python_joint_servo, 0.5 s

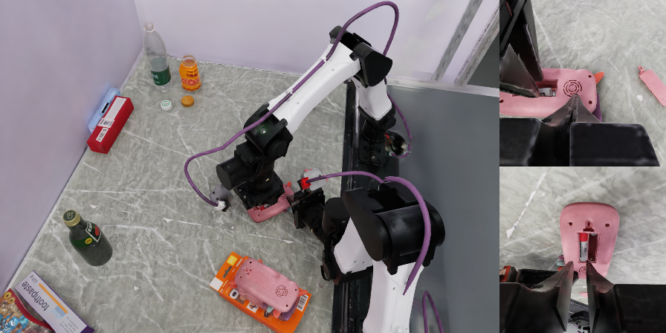R joints 47 121 93 -58 -3 6, 253 -21 52, 2 7 -100, 65 -76 -4, 17. L joints -66 115 21 80 -15 -4, 203 -43 39, 63 -75 -21, -76 -65 2, 0. Camera 216 461 850, 10 -58 -81, -98 -19 1
right.servo_j([0.813, 2.107, 1.620, -1.020, -0.045, 0.101])
right.gripper.move(0.017)
left.servo_j([-1.144, 2.000, 0.373, 1.395, -0.267, -0.079])
left.gripper.move(0.000)

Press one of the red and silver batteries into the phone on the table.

right.servo_j([0.801, 2.075, 1.543, -0.940, -0.051, 0.101])
right.gripper.move(0.016)
left.servo_j([-1.144, 1.996, 0.375, 1.366, -0.268, -0.072])
